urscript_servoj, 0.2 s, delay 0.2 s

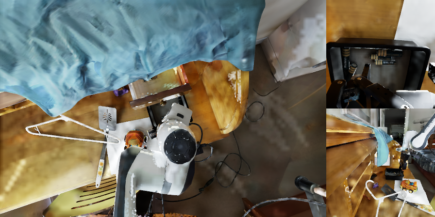R joints -42 23 25 -130 -9 158 -31, 552 -136 79, 15 7 -99, -36 93 1, 80. Camera 544 -123 773, 10 0 -99, 0 -100 0
servoj([-0.7272, 0.3989, 0.4361, -2.2711, -0.1543, 2.7576, -0.5410])
rq_move(1)

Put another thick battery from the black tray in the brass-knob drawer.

servoj([-0.6964, 0.4153, 0.3981, -2.2481, -0.1798, 2.7573, -0.5016])
